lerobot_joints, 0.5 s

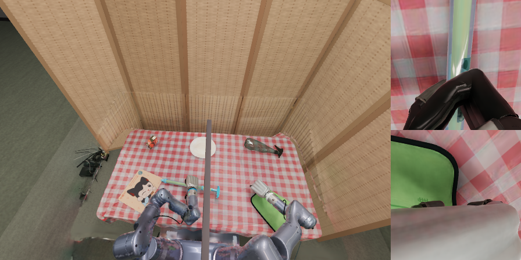R joints 38 -80 -20 -52 -92 67 -9, 402 -373 45, 12 -12 -99, 68 74 0, 34, tips -6 93 116, -20 122 143, -26 79 95, -37 81 73, -56 79 71. L joints -80 -123 -19 -72 -3 87 70, 400 65 23, 2 -7 -100, 100 -8 3, 17, tips 12 95 111, 31 115 136, 29 79 81, 42 79 68, 57 78 57. Camera -57 18 1232, 62 4 -79, 8 -100 1
{"right_j1.pos": 38.3, "right_j2.pos": -80.4, "right_j3.pos": -20.5, "right_j4.pos": -52.5, "right_j5.pos": -92.3, "right_j6.pos": 66.8, "right_j7.pos": -9.4, "right_grip.pos": 34, "right_thumb_x.pos": -5.8, "right_thumb_y.pos": 92.7, "right_thumb_z.pos": 115.9, "right_index_x.pos": -20.4, "right_index_y.pos": 122.0, "right_index_z.pos": 142.6, "right_middle_x.pos": -25.6, "right_middle_y.pos": 79.1, "right_middle_z.pos": 94.5, "right_ring_x.pos": -37.1, "right_ring_y.pos": 81.1, "right_ring_z.pos": 73.0, "right_little_x.pos": -56.3, "right_little_y.pos": 79.4, "right_little_z.pos": 71.3, "left_j1.pos": -80.5, "left_j2.pos": -122.8, "left_j3.pos": -18.6, "left_j4.pos": -71.6, "left_j5.pos": -2.7, "left_j6.pos": 87.5, "left_j7.pos": 70.0, "left_grip.pos": 16, "left_thumb_x.pos": 12.2, "left_thumb_y.pos": 95.0, "left_thumb_z.pos": 111.1, "left_index_x.pos": 30.6, "left_index_y.pos": 114.6, "left_index_z.pos": 136.1, "left_middle_x.pos": 28.7, "left_middle_y.pos": 78.9, "left_middle_z.pos": 80.7, "left_ring_x.pos": 41.8, "left_ring_y.pos": 78.7, "left_ring_z.pos": 67.7, "left_little_x.pos": 57.1, "left_little_y.pos": 77.8, "left_little_z.pos": 56.8}

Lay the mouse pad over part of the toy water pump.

{"right_j1.pos": 35.0, "right_j2.pos": -90.1, "right_j3.pos": -21.8, "right_j4.pos": -37.0, "right_j5.pos": -93.4, "right_j6.pos": 68.0, "right_j7.pos": -4.0, "right_grip.pos": 40, "right_thumb_x.pos": -5.8, "right_thumb_y.pos": 92.7, "right_thumb_z.pos": 115.9, "right_index_x.pos": -20.4, "right_index_y.pos": 121.6, "right_index_z.pos": 142.5, "right_middle_x.pos": -25.6, "right_middle_y.pos": 79.1, "right_middle_z.pos": 94.5, "right_ring_x.pos": -37.1, "right_ring_y.pos": 81.1, "right_ring_z.pos": 73.0, "right_little_x.pos": -56.3, "right_little_y.pos": 79.4, "right_little_z.pos": 71.3, "left_j1.pos": -81.2, "left_j2.pos": -123.2, "left_j3.pos": -17.2, "left_j4.pos": -71.2, "left_j5.pos": -4.6, "left_j6.pos": 86.6, "left_j7.pos": 67.4, "left_grip.pos": 0, "left_thumb_x.pos": 12.4, "left_thumb_y.pos": 94.8, "left_thumb_z.pos": 111.7, "left_index_x.pos": 30.6, "left_index_y.pos": 114.6, "left_index_z.pos": 136.1, "left_middle_x.pos": 28.7, "left_middle_y.pos": 78.9, "left_middle_z.pos": 80.7, "left_ring_x.pos": 41.8, "left_ring_y.pos": 78.7, "left_ring_z.pos": 67.7, "left_little_x.pos": 57.1, "left_little_y.pos": 77.8, "left_little_z.pos": 56.8}
